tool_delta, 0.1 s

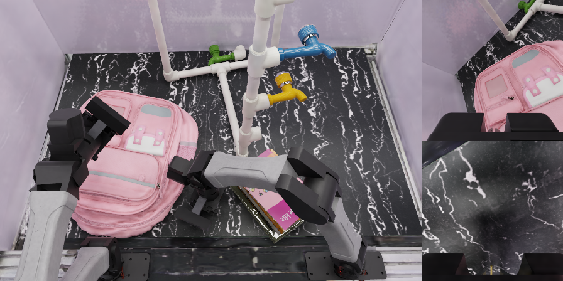R -7 941 397, 5 99 9, -90 0 44, 18. L -314 720 447, 2 54 84, 72 57 -39, 2. Camera 953, -2 86 51, 100 3 0

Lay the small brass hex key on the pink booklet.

R501499506501500501499 L500500500500500500499
